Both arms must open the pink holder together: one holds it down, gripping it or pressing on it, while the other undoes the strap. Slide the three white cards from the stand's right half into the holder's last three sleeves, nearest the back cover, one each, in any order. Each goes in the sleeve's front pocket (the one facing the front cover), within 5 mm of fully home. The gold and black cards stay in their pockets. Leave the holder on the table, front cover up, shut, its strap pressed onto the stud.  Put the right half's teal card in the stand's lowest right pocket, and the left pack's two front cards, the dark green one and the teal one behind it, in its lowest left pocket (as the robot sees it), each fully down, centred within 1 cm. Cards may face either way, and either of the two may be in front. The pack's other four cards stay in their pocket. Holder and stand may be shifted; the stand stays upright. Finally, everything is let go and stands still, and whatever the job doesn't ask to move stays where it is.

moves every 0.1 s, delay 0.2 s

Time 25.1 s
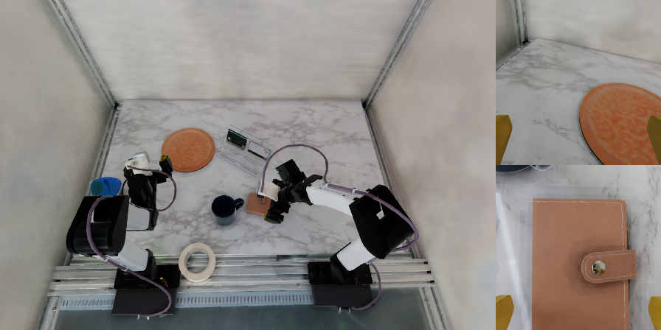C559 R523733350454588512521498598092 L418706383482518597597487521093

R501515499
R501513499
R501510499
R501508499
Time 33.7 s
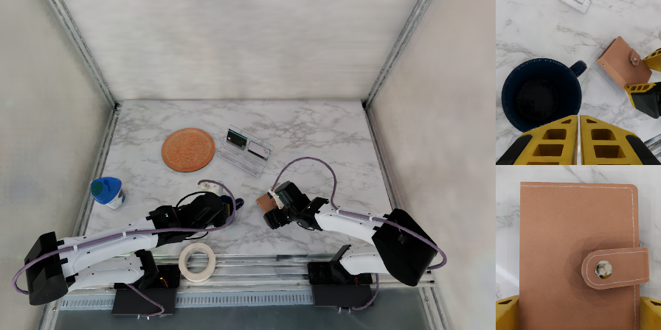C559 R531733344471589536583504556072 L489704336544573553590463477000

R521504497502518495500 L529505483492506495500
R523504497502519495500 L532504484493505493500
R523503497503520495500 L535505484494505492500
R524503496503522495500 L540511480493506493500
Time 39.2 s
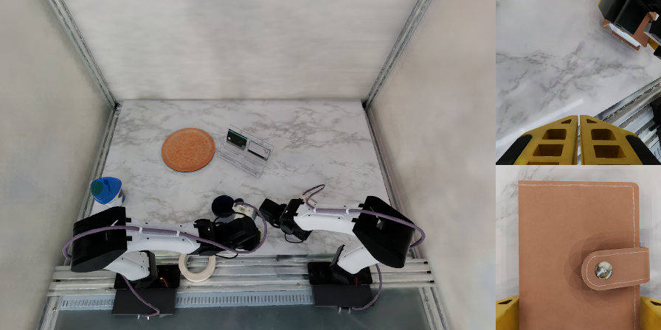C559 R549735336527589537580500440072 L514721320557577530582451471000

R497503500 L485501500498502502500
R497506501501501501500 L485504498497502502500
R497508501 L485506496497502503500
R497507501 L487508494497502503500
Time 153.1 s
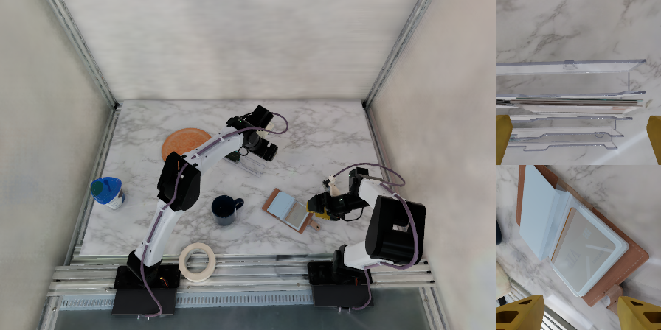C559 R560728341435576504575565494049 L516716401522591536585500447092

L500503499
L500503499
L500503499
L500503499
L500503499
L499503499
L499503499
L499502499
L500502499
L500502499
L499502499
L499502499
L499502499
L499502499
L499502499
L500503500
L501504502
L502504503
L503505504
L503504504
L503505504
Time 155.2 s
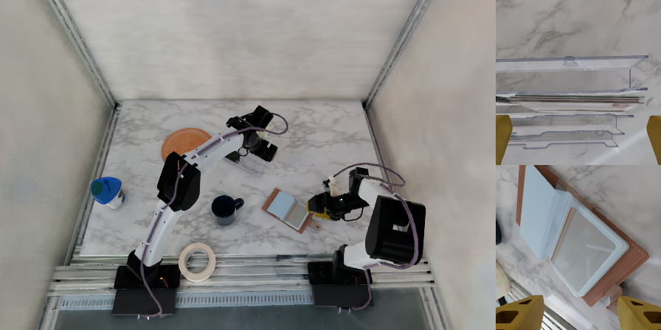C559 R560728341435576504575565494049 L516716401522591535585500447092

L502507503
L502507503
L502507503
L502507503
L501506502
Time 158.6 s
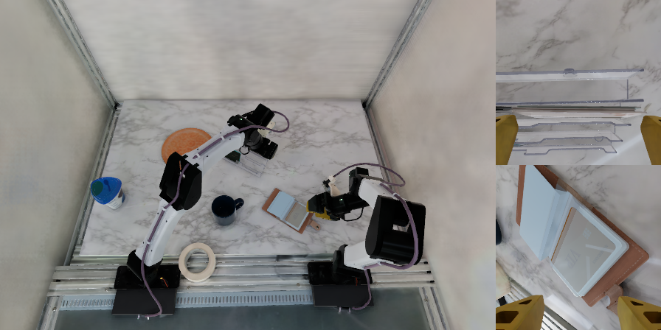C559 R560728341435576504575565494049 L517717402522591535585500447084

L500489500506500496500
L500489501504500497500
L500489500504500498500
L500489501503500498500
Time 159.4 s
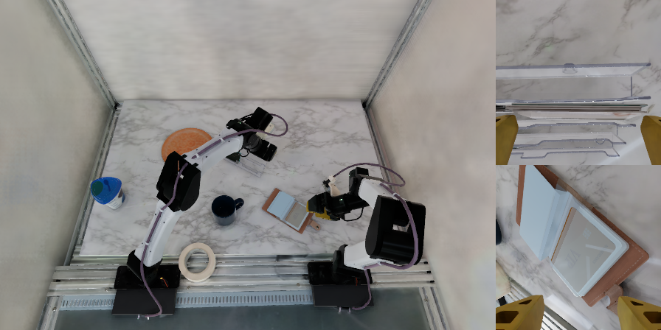C559 R560728341435576504575565494049 L517717402524589538585500447084

L500490501
L500491501
L500494501
L500498501
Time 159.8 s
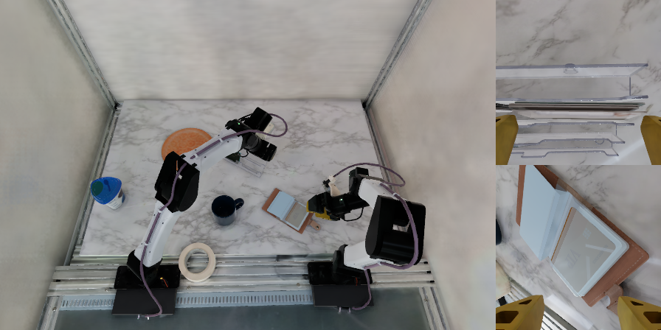C559 R560728341435576504575565494049 L517716402525589539585499447084

hold
L500502501
L500502500
L500502500
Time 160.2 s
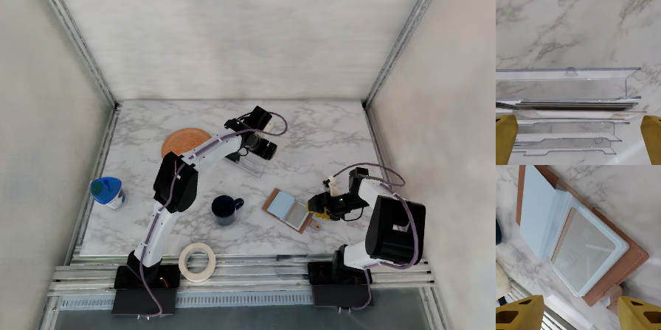C559 R560728341435576504575565494049 L517714402526588540585499447084

L500502501
L500502501
L500502501
L500502500
L500502500
L500502501
L500502501
L500502501
hold
R497505502 L501492502500500501495
R494511505 L502483504500500501495
R494513506 L503478503
R494513504 L502484499498500502506
R497510503 L500504488494500504500
R498508502 L500518480492500506500
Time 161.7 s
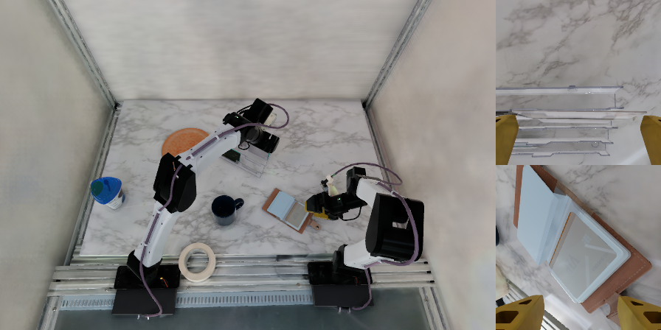C559 R559730342435576504576565495049 L519703405529584545585499447084

R498510501 L502524475492500506500
R498513500 L505523471493500505500
R498513500 L505523470494498504500
R498512500 L505513472496497501500
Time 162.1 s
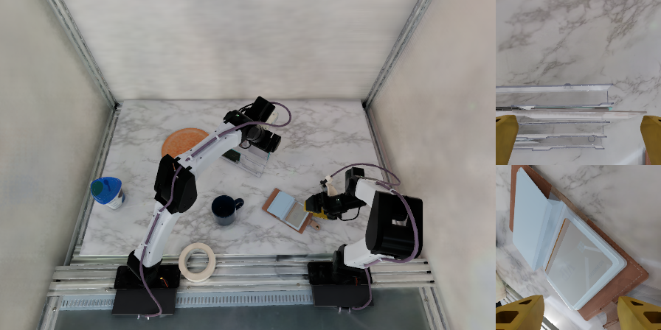C559 R559732343435576504576565495049 L520705401527587542584500446084

R498508501 L506500476497494498500
R498506500 L507490480498491496500
R498505500 L508487481496487494500
R498504499 L507492479493484495500
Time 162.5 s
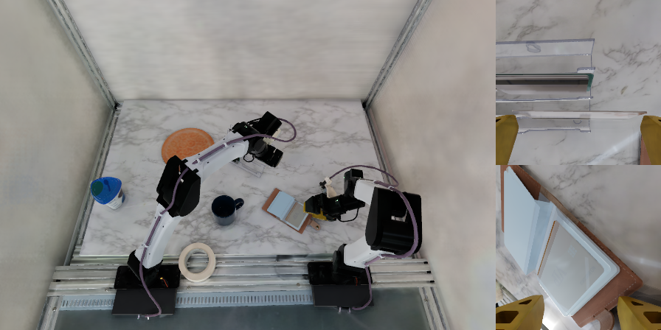C559 R559734343435576504576565495049 L522712393523590537585500447084

R497504498 L505497476489480496500
R497504498 L503499474487478497500
R498503498 L503502474485476497500
R498502499 L501511473482474498500
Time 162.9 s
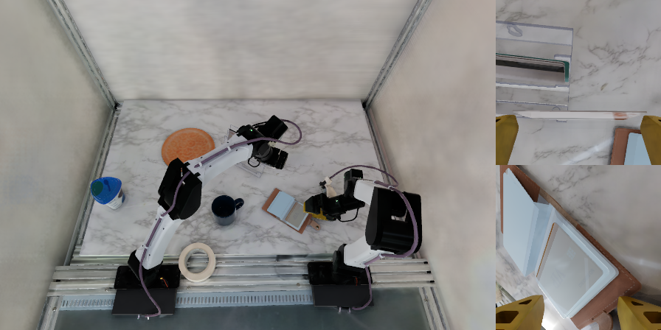C559 R559735343435576505576565495049 L525710387523591535591492460084

R498502499 L500520472480474500500
R498502499 L500528470477474501500
R498502499 L500532467476474502500
R499502499 L500531465475474501500
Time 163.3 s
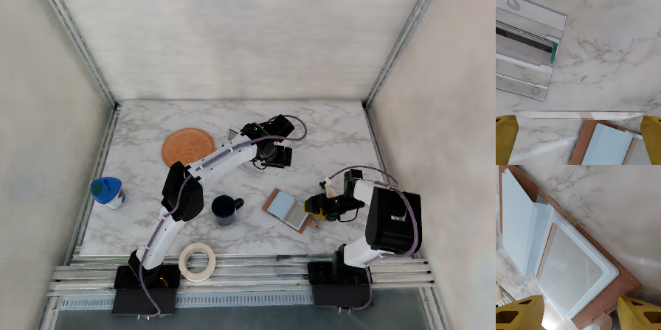C559 R559735343435576505576565494049 L528708383521593531597483483084

R499502499 L501528464476475500500
R498502499 L501527464476475500500
R498502499 L502526465476475500500
R498502499 L503526465475474500500
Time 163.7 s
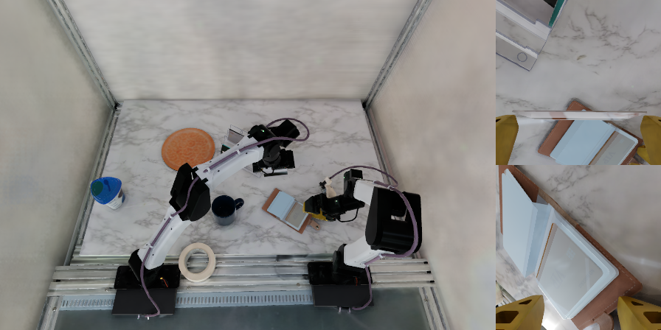C559 R559735343435576505576565494049 L529712378519596522598479506084

R499502499 L502527464475474500500
R499502499 L501527463475475501500
R499502499 L501527463475475501500
R498502499 L501530462474475502500
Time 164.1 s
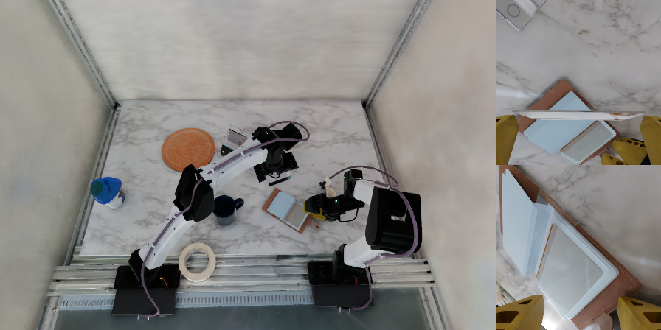C559 R559735343435576505576565494049 L531714372521597512592476531084

R498502499 L500533462473475502500
R498502499 L499537461472475503500
R499502499 L497533467477482504500
R499502499 L500527471480483503500
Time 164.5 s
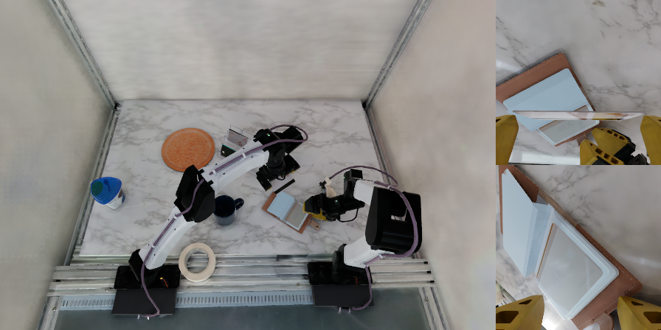C559 R559735343435576505576565494049 L533717366525597502581478554084

R499502499 L502524474482484501500
R499502499 L502524473482484501500
R498502499 L501519476485488502500
R498502499 L503511479487490500500
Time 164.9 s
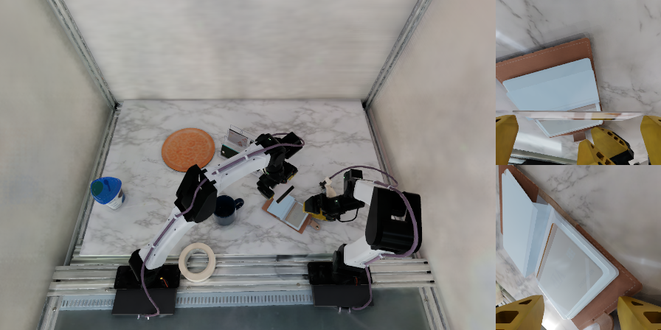C559 R559735343435576505576565494049 L533724360525596492570488571084

R499502499 L503509480488490500500
R499502499 L501511479487490500500
R499502499 L500510478486489500500
R498502499 L501507478487490500500
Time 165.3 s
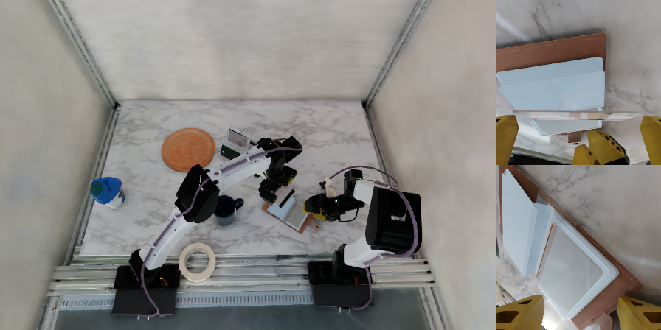C559 R559735343435576505576565494049 L535727358528595489563491577084

R498502499 L501502481489492500500
R499502499 L501498483491495500500
R499502499 L499497484492497500500
R498502499 L498497485493498501500
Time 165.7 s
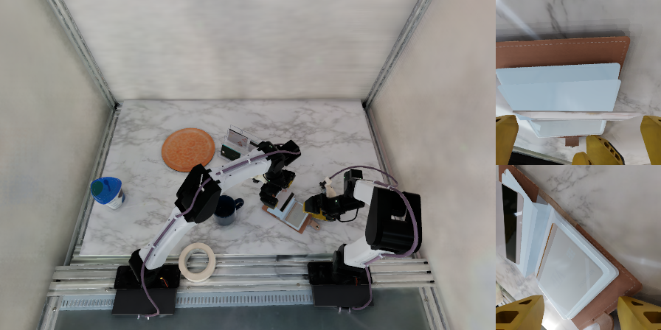C559 R559735343435576505576565494049 L536729356529595486557495582084

R498502499 L497497485493499501500
R499502499 L496497485493499501500
R499502499 L496498486494499501500
R498502499 L495498488495500502500
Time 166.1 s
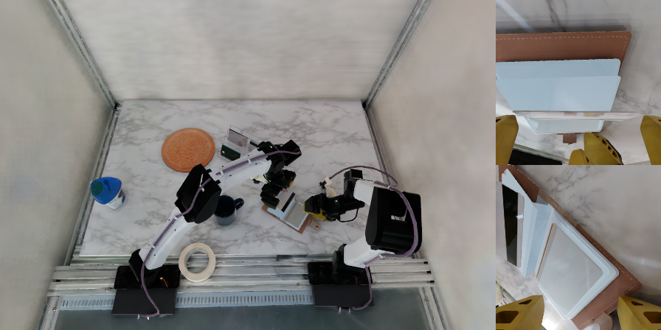C559 R559735343435576505576565494049 L536729356530594484556496583084

R498502499 L496496492497500501500
R499502499 L497494496
R499502499 L497495499
R499502499 L497498500
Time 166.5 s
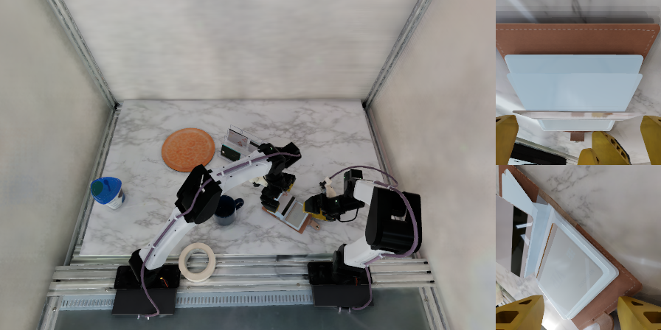C559 R559735343435576505576565494049 L536729353530593480555500583084

R498502499 L497502500
R498502499 L498504501
R499502499 L499503501
R499502499 L500502502
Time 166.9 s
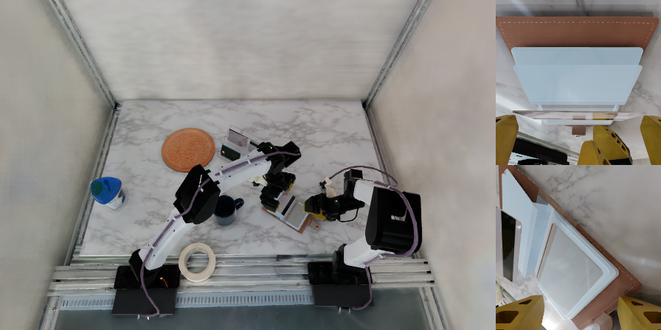C559 R559735343435576505576565494049 L535728352530593480555500583084

R499502499 L500502502
R499502499 L500502502
R499502499 L500501502
R499502499 L500501502
R499502499 L500501501
R498502499
R498502499
R499502499
R499502499
R499502499 L503504500501502503500
R498502499 L505506499501504505500
R499502499 L507508500502505506500
R499502499 L505518497501507509500
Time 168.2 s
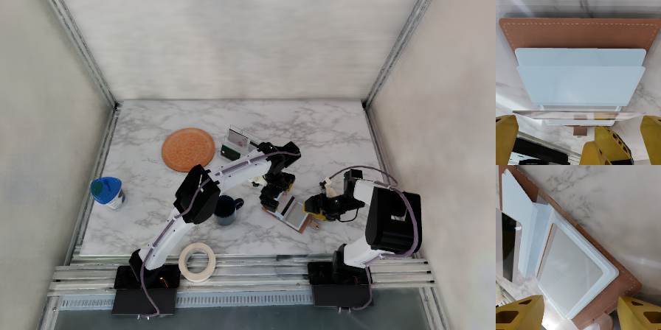C559 R559735343435576505576565494049 L536727352530593480555500583084

R499502499 L499525494500506510500
R499502499 L495525495499504509500
R499502499 L493521497499503508500
R499502499 L495520499500502506500
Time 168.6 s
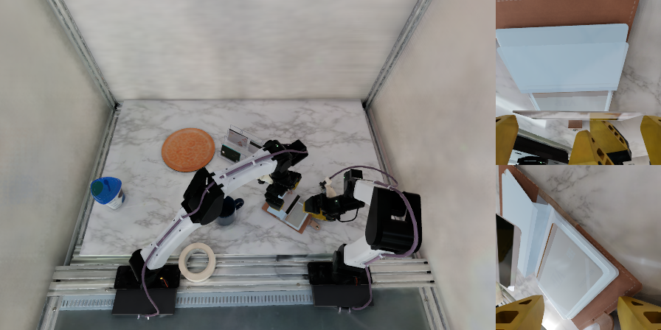C559 R559735343435576505576565494049 L539726352528594480559499581084

R498502499 L497522500501502505500
R499502499 L497523500501502505500
R499502499 L497523500500502505500
R499502499 L497523499500502505500
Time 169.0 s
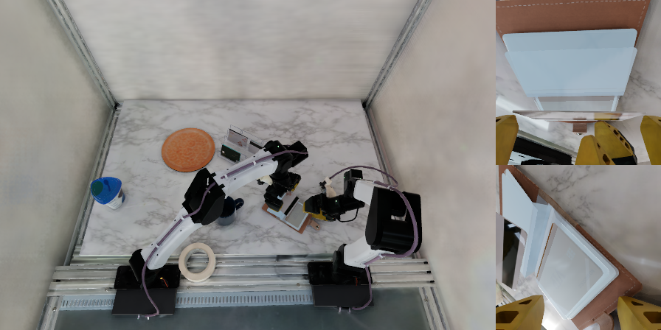C559 R559735343435576505576565494049 L538726352526595480560501580084

R499502499 L498523499500501505500
R499502499 L498522499500501504500
R499502499 L497522499500501505500
R499502499 L498520499500501504500
R499502499 L499514500
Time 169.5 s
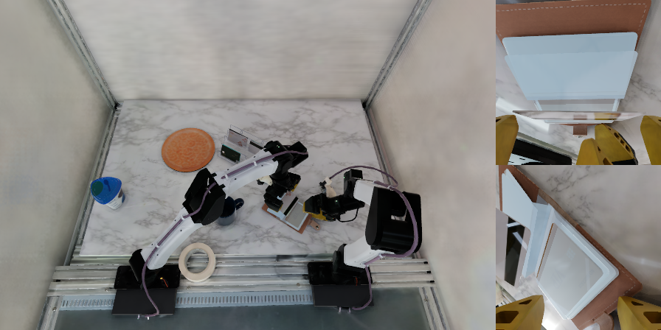C559 R559735343435576505576565494049 L538728352524595480560502580084

R499502499 L501506501
R499502498 L500502501
R499502499 L500501502
R499502499
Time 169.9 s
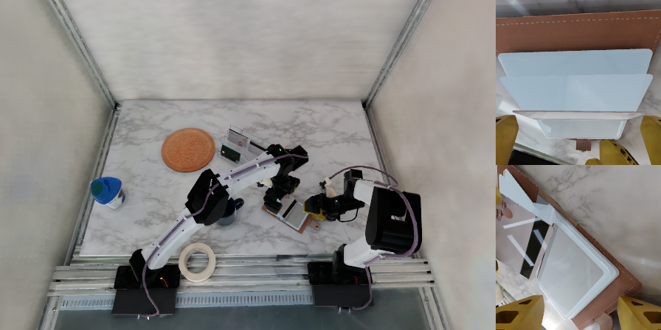C559 R559735343435576505576565494049 L538732351521595479561504579084

R499502499
R499502498
R499502498
R499502499
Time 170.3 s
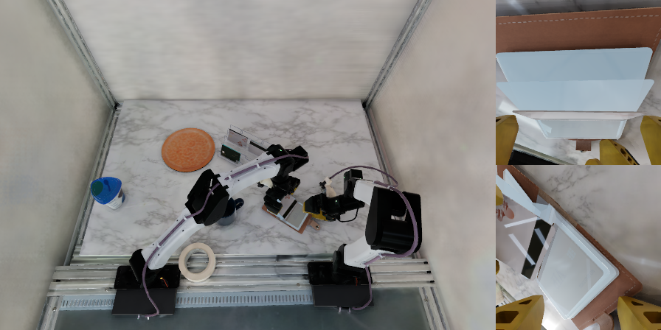C559 R559735343435576505576565494049 L538732351522595479561503579084

R499502499 L497501502
R499502499 L496501503
R499502499 L494502504
R499502498 L492502504
R499502499 L491502505
R499502499 L491500506
R499502499 L490497506
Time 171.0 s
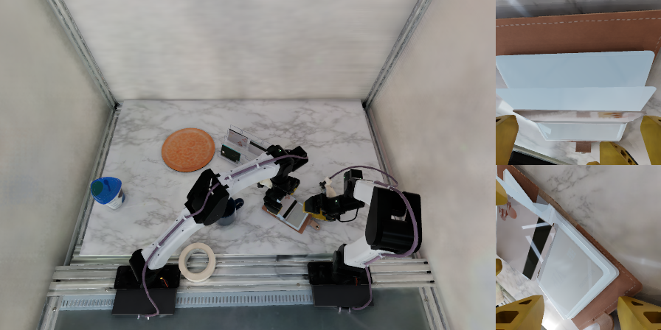C559 R559735343435576505576565494049 L538733351523595479561503579084

R499502498 L490495506
R499502498 L492492505
R499502499 L493489503
R499502499 L496490502
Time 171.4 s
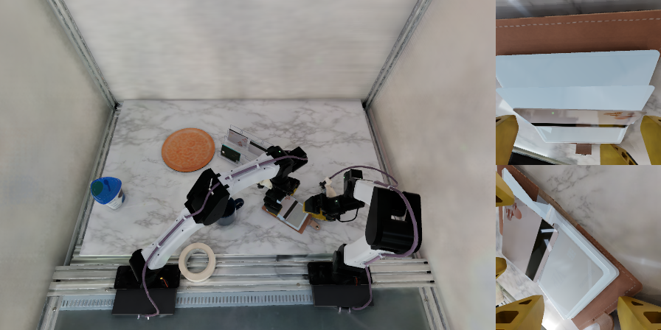C559 R559735343435576505576565494049 L538734351523595478561503579084

R499502498 L498490500501500501500
R499502498 L498490500
R499502499 L499490500
R499502499 L498490501
R499502499 L498490501
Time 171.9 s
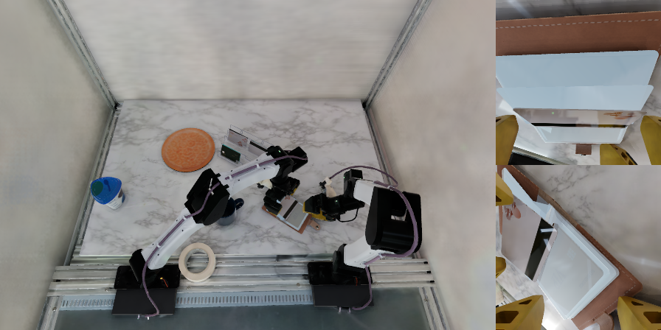C559 R559735343435576505576565494049 L538733351523595479561503579084

R499502499 L498491500
R499502498 L499490500
R499502499 L499491500
R499502499 L500493499
R499502499 L500497498
R499502499 L500498498
